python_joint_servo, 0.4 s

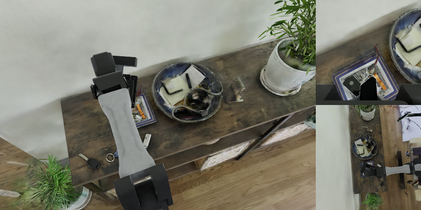R joints 2 138 137 -61 17 23, 542 -16 112, 47 -27 -84, -44 -89 4, 30. Camera 152 3 757, 47 -16 -87, -32 -95 0
arm.servo_j([0.029, 2.401, 2.396, -1.061, 0.290, 0.404])
arm.gripper.move(0.030)

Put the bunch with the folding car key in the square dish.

arm.servo_j([0.027, 2.262, 2.063, -0.800, 0.257, 0.391])
arm.gripper.move(0.000)
